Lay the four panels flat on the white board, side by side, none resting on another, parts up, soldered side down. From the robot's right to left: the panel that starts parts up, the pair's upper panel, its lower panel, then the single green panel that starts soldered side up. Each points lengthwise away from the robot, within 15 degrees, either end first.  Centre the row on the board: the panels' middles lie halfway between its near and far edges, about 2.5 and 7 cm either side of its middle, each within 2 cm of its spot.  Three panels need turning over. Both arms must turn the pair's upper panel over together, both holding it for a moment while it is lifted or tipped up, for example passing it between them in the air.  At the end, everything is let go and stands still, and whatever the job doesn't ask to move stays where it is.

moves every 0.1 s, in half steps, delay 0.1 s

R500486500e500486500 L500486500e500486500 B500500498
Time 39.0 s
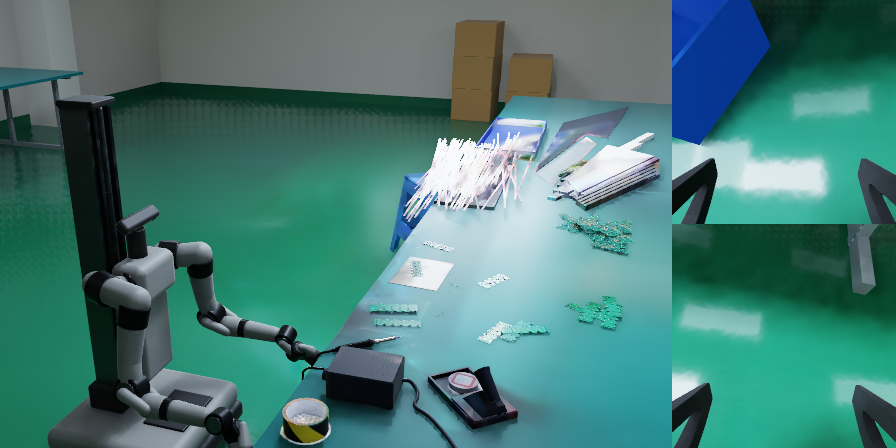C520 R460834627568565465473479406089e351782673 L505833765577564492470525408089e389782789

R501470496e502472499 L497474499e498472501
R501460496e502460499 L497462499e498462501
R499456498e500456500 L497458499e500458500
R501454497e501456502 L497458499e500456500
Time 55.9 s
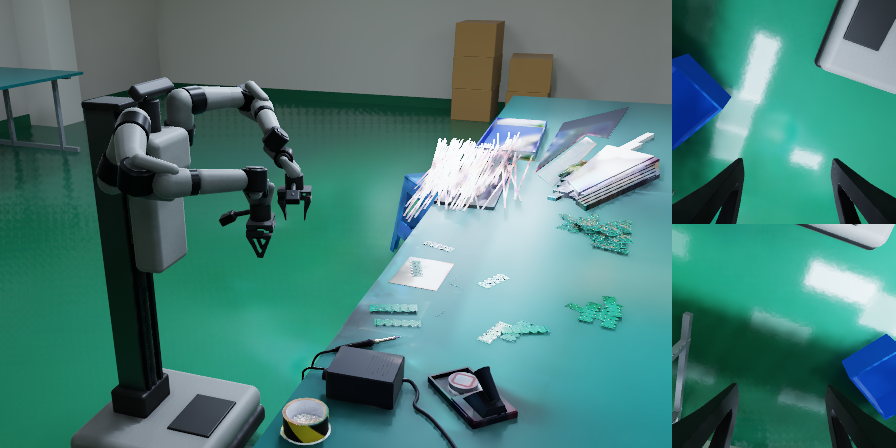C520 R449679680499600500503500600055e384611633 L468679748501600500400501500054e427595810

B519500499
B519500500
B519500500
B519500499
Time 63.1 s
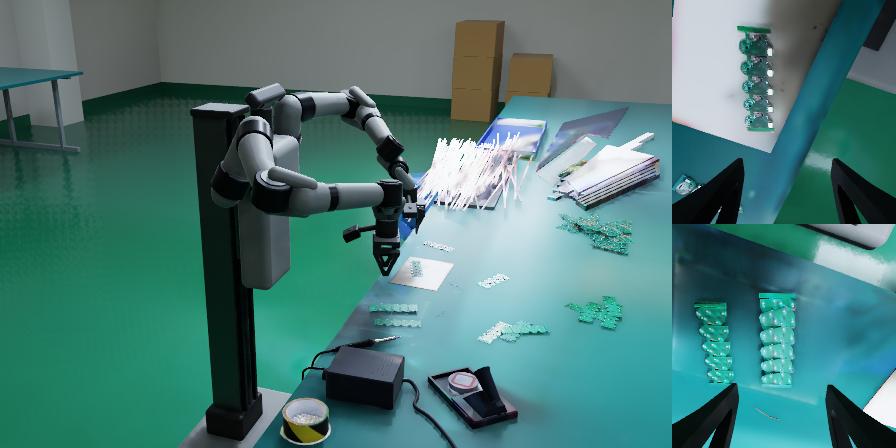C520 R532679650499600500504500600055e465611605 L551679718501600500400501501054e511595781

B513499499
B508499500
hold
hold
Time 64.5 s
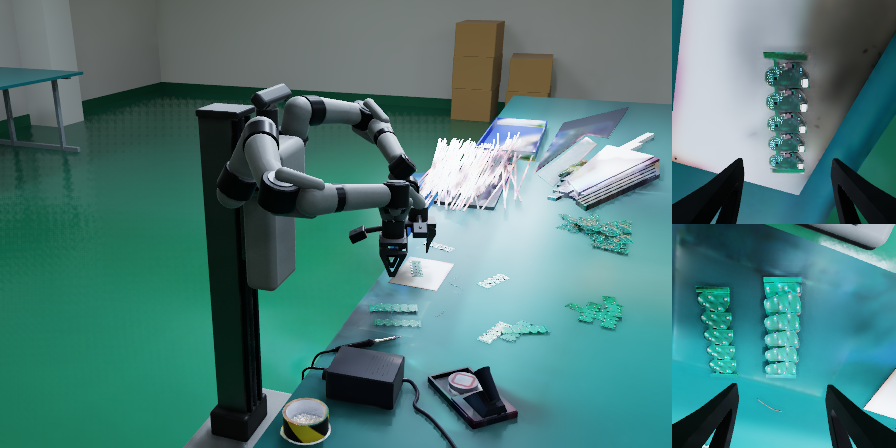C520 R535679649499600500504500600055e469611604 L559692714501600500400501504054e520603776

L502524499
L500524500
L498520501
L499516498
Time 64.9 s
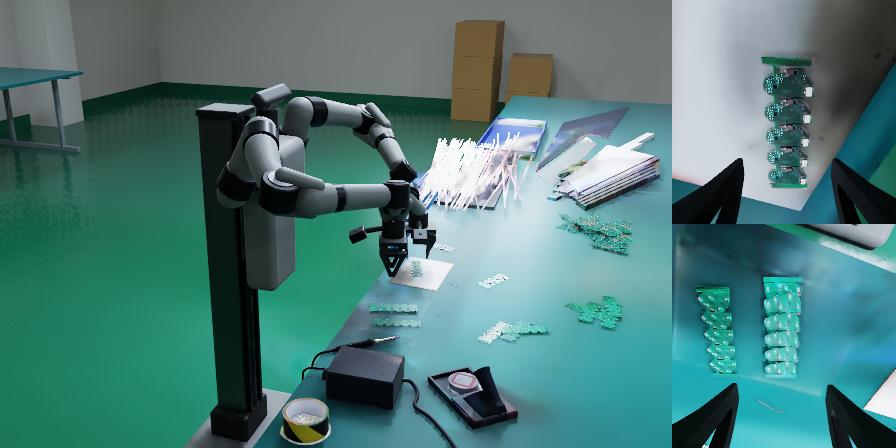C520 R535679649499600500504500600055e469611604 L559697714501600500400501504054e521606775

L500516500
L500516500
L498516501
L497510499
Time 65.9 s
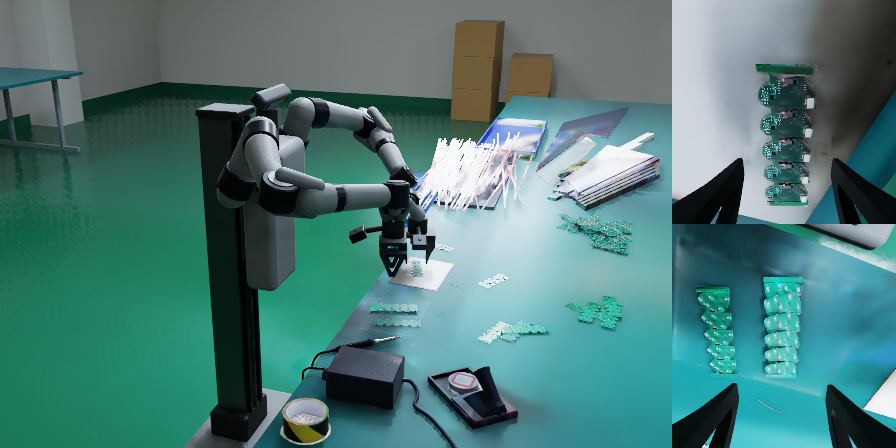C520 R535679649499600500504500600055e469611604 L559701714501600500400501504054e522609775

L499516503
L498516501
L500510500
L498506501
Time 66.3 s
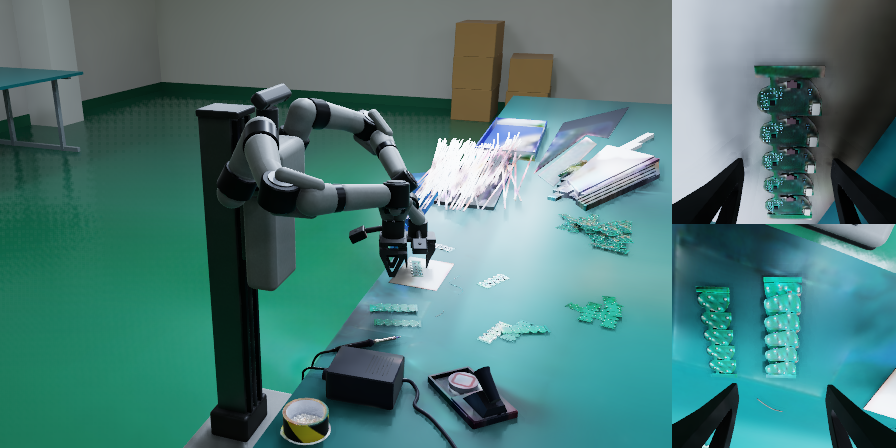C520 R535679649499600500504500600055e469611604 L559704715501600500400501504054e522610775

L500502500500502500460
L500500500500502500460
L500498500500500500460
L500500500500500500468
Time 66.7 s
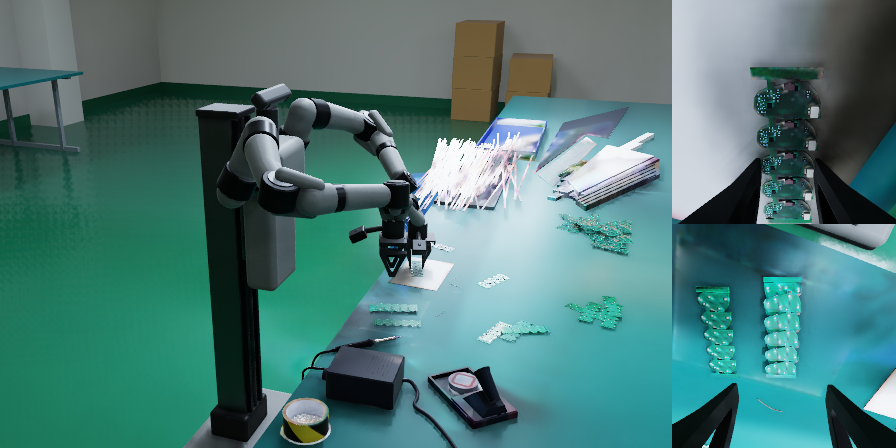C520 R535679649499600500504500600055e469611604 L559704714501600500400501505032e522611775

L500500500500500500468
L500500500500500500468
R502504499502500499505 L500484500
R504508499502500499505 L499468498500502500490
R504510499e503494503 L499462496500520500490
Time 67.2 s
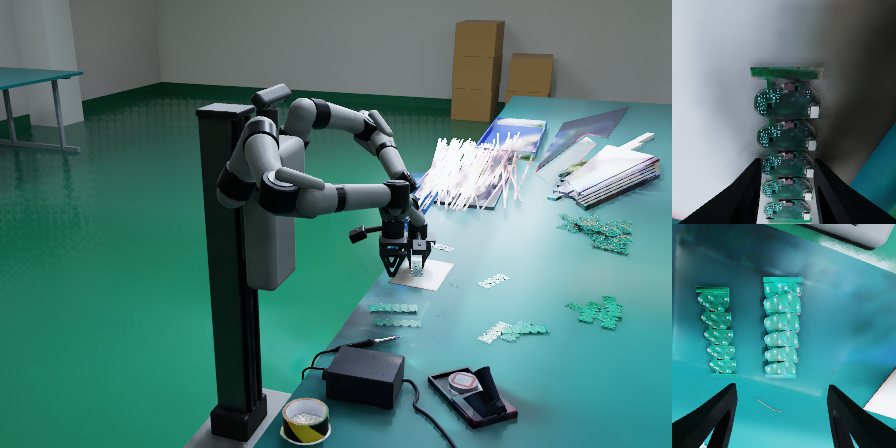C520 R535679649499600500504500600058e469611604 L559704714501600500400501506032e522610775

R504512499e503496503 L498460494500536500490
R504510499 L499464498503538501490
R507508502499500498500 L502462493502538499490
R506510500 L501464489500538500490
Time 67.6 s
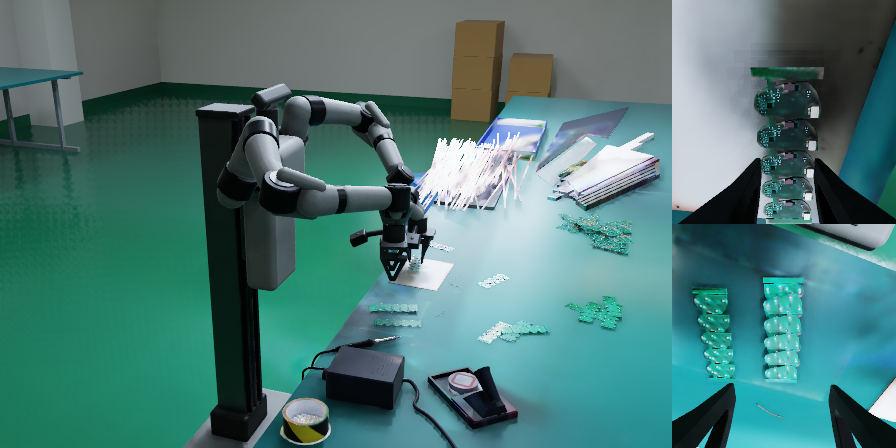C520 R535681648499600500504500600059e470611604 L558699712501600500405501530032e520603775

R505512502 L499468492500538500490
R505512502 L499470492502538499490
R506510500 L499470490503538501490
R506514500502504499500 L498472488503538501490
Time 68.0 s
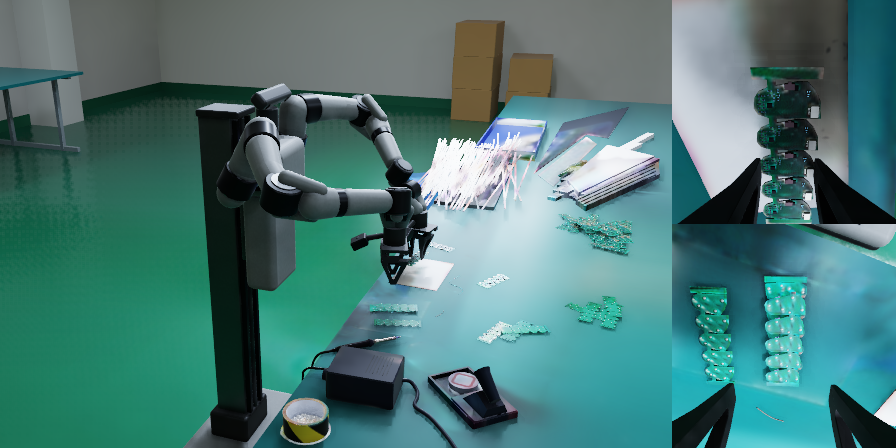C520 R536684648499600500504500600059e470612604 L558694709501600499417501556032e518598775

R506516500 L501476489502538499490
R507518502 L498480488502538499490
R509518501 L497480486502538499490
R509518501 L499482484503538501490
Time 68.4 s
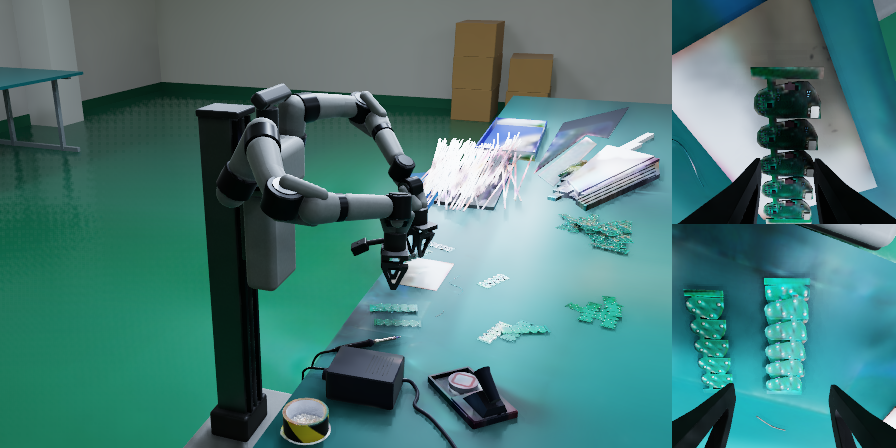C520 R536687648499600500505500600059e471615604 L557690705501600499437502577032e517596775

R507518502 L500484481503538501490
R507518502 L498488477502540499490
R507518502 L498488475502540499490
R507518502 L498492477502538499490
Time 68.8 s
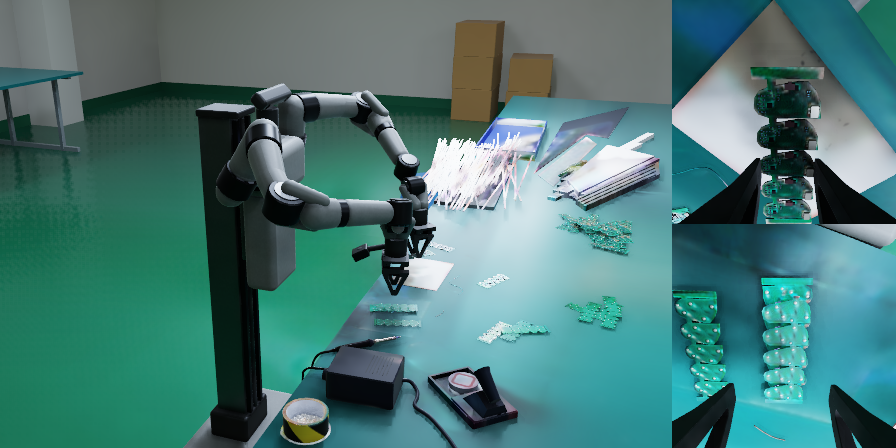C520 R537691648499600500505500600059e471618604 L557689702501600499461501592032e519596773

R507518502 L498494477501538497490e513514489
R507514502 L497500478502540499490e517516488
R507512502 L493506479503540501490
R507510502 L497506480504540499490
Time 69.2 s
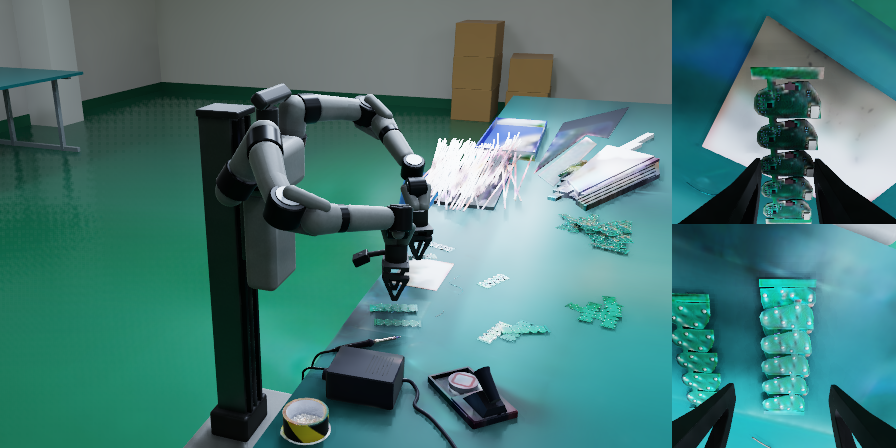C520 R537695648499600500505500600059e472620604 L556689697501600499489501599032e521599770

R505510502 L498504477502540499490
R504510501 L498508477500538500490
R504510501 L498512477500538500490
R504510501 L497514480500540500490
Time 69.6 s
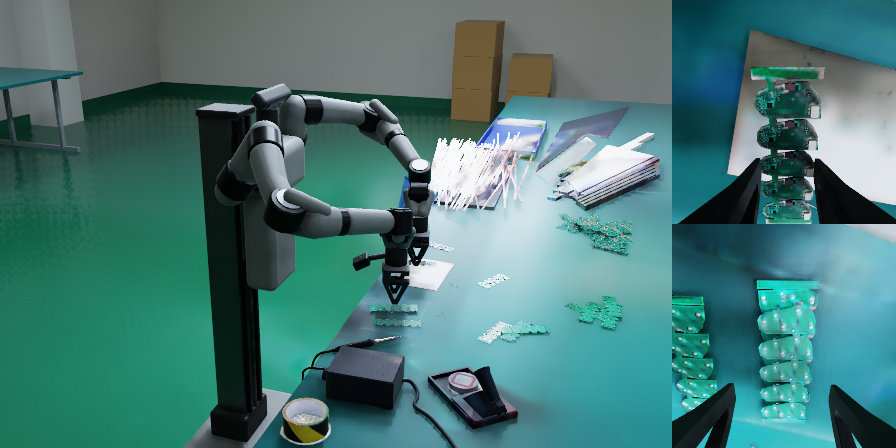C520 R537697648499600500505500600059e472622605 L556692693501600500518500598032e525602766

R505510502 L497514480499540498490
R505508502 L499516485499522498490
R505504502 L501516489500506500490
R507502502 L502512493
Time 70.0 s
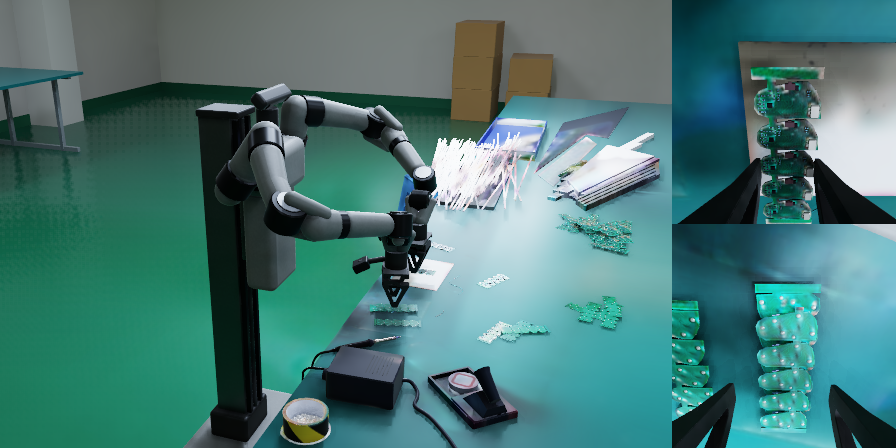C520 R537699648499600500504500600059e472623605 L555696690501600500538499592032e528606761

R506500500 L502508493
R506500500 L502508493
R504502501 L504508494
R504502501 L504510494499500498490
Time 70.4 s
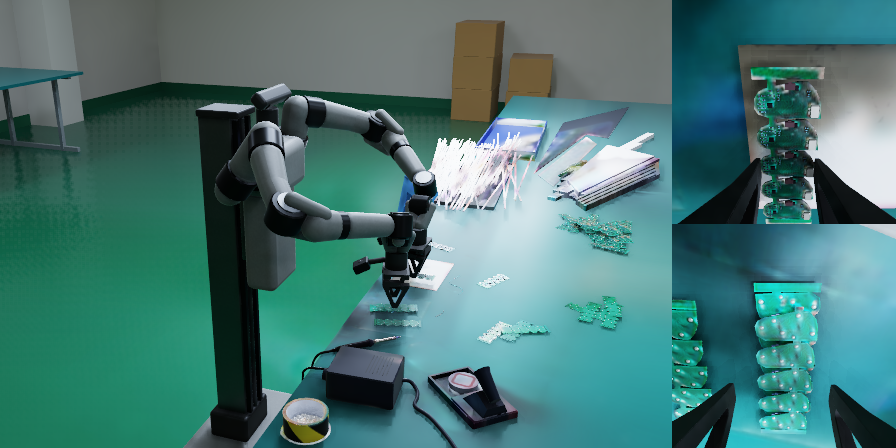C520 R537699648499600500505500600059e472624605 L555700690501600501539499592032e529608760

R505502502 L504506494
R505498502 L502500495
R504498501 L505494496
R504498501 L505494496
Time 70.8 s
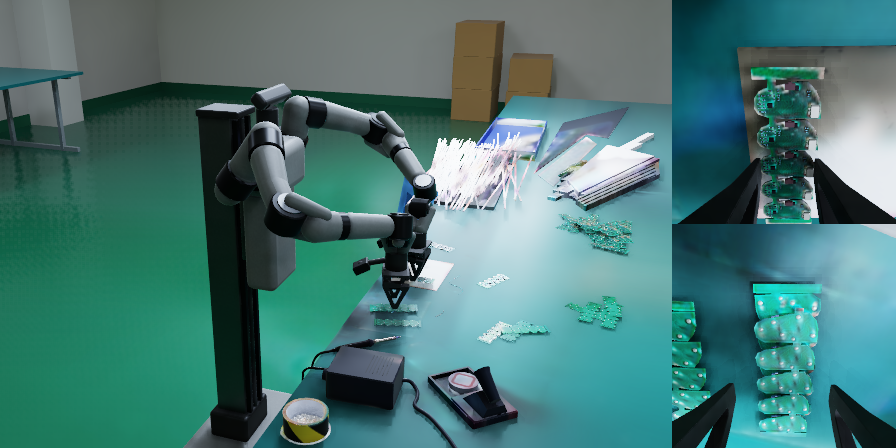C520 R537700648499600500505500600059e472624605 L555701689501600500540499592032e529609760

R504498501 L506494498
R504498501 L506494498
L504494499
L502496499
L502496499
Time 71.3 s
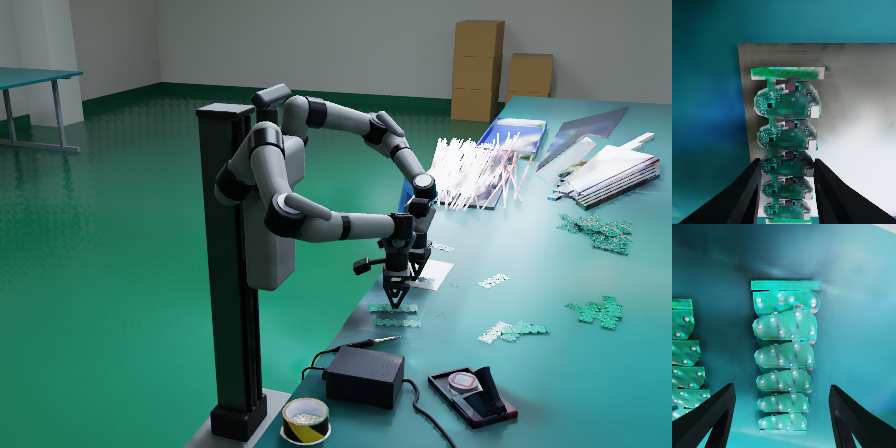C520 R538700648499600501505500600059e472624605 L555701689501600500539499592032e529609760

L502496499
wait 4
R502504499500504500500 L501504502
R506508498 L503510503498502501490
R504508499 L503508501
R501508502 L498510501
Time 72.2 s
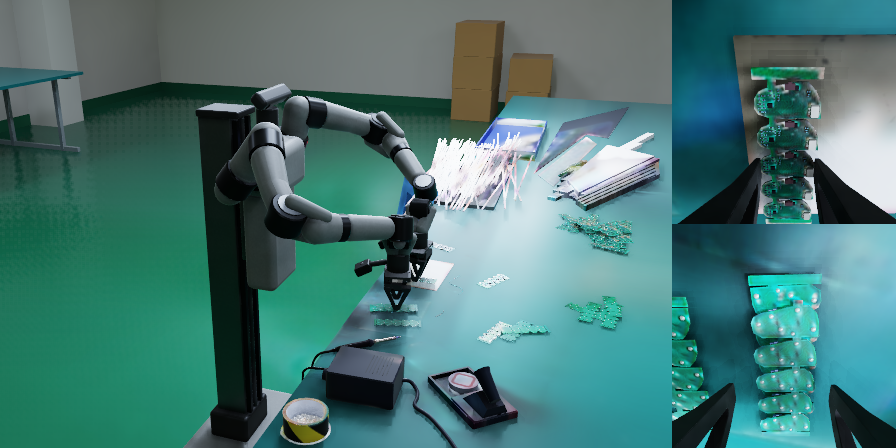C520 R539701648500600500508500600059e473625605 L556702689502600500539499592032e529610760

R499508503 L496512499
R498508501 L496512499
R498506501 L496508499
L496504499
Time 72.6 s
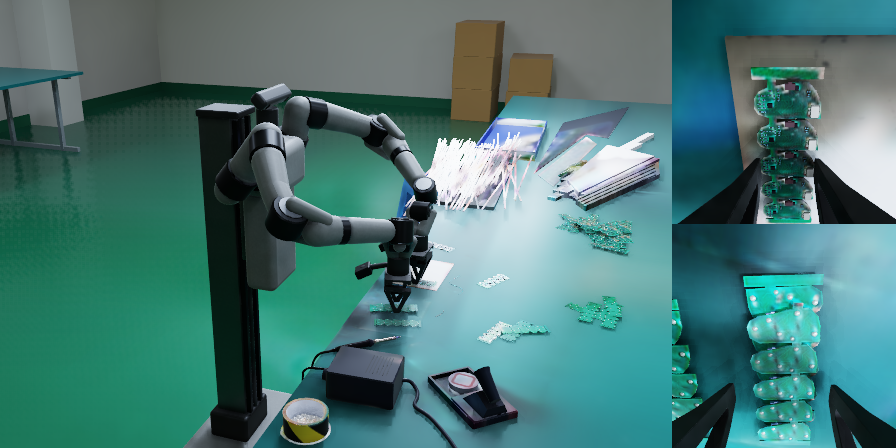C520 R539703648500600500508500600059e473626605 L557704689502600500539500592032e529611759

L496502499
L496502499
L496500499
L496500499
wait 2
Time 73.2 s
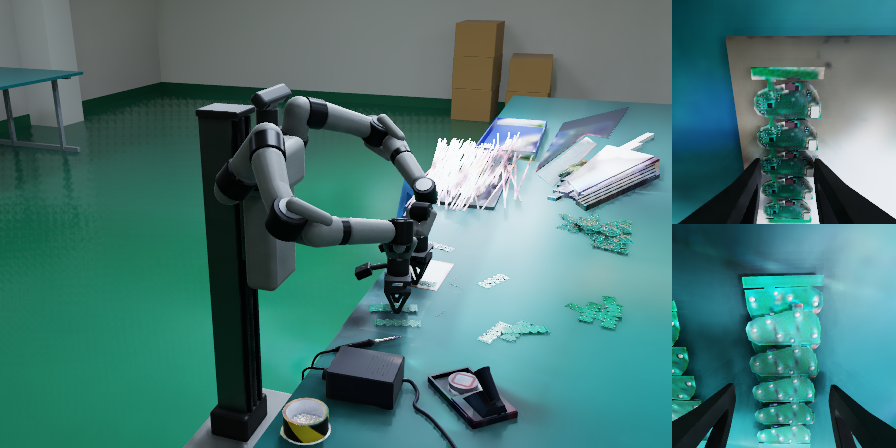C520 R539703648500600501507499600059e473627605 L556704689502600499539500592032e529611759

hold
R500498500500500500460 L498498501500500500514
R500498500500500500460 L498498501500500500508
R500498500500500500460 L500498500500500500507
R500496500500500500465
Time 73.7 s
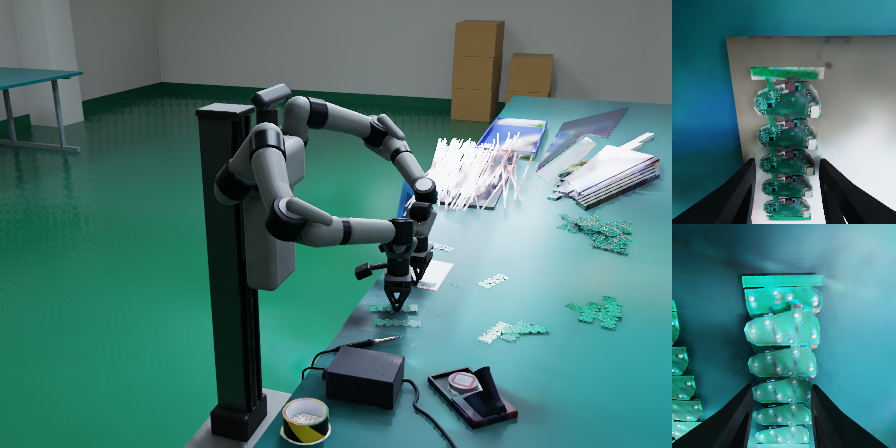C520 R539703648500600501507499600036e473627605 L556704689502600499539500592039e529611759

R500498500500500500465
R500498500500500500465
R500482500501502502490 L500478500
R501466502503502501490 L500460500
R501460504516510503490 L501452502491494510518
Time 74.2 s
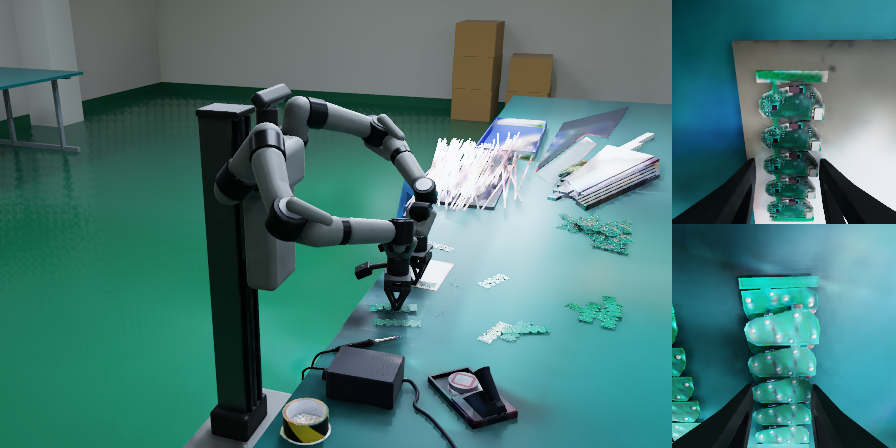C520 R539702649499600502508498600036e473626605 L555703688500600498540501592039e529611760

R503460501527516505490 L509454507484488516518
R503464501532520508490 L510464509478482522510
R501466502533518510490 L506470506477482525500
R499466511533518510490 L504474505477482525500
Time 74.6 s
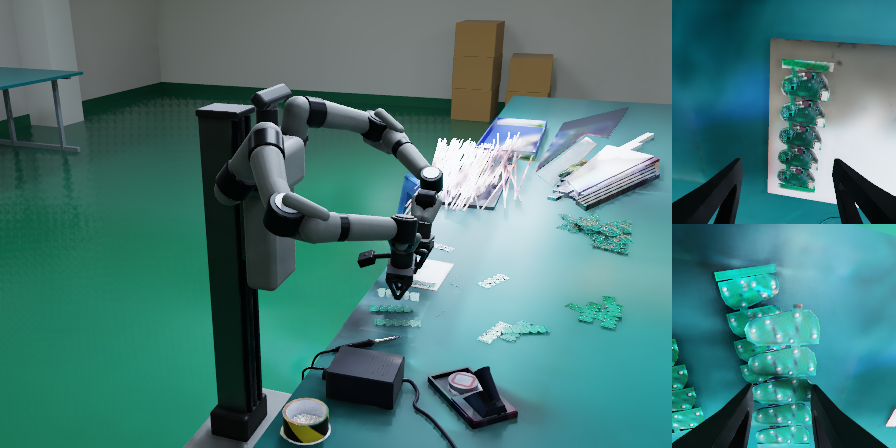C520 R540695651496597522519479596036e471623604 L555694688488598485532518593056e528608763

R501464510532520508490 L502476506477482525500
R503466509534520507490 L504474505475482526500
R505466509534520507490 L506474504476482527500
R502470512533518510490 L504476507478482527500
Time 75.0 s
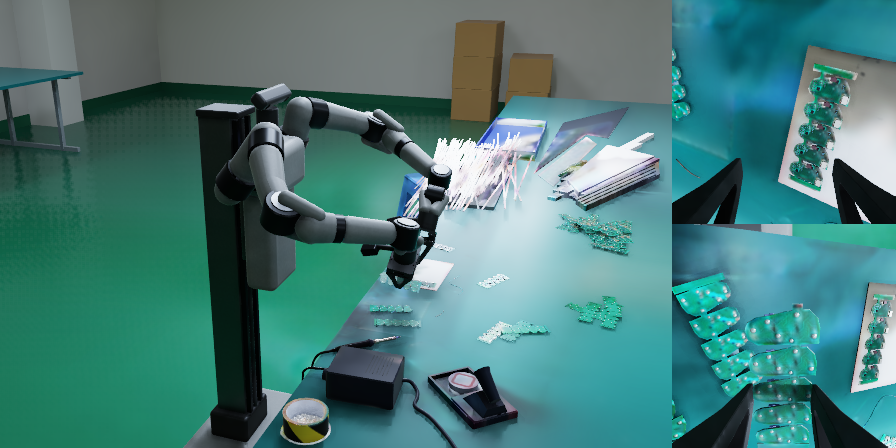C520 R541687654496589545534458585036e470622603 L555689688473590466516539591056e527610767

R500472517535518509490 L504476505477482525500
R501470516535518509490 L503472503475482526500
R505472513535520509490 L506472504476482527500
R505472515533520510490 L506474504478482527500
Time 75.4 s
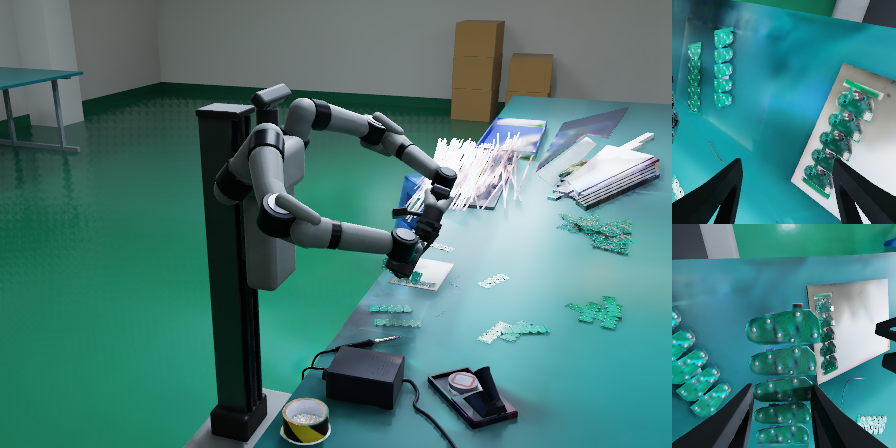C520 R542681658498574567547442567036e468624602 L555684688462576447496556583056e526613769

R506472517533520510490 L505474502477482525500
R507474519535520509490 L505474502475484526500
R505476520535520509490 L506474504475482526500
R505478520533520510490 L505474502478482527500
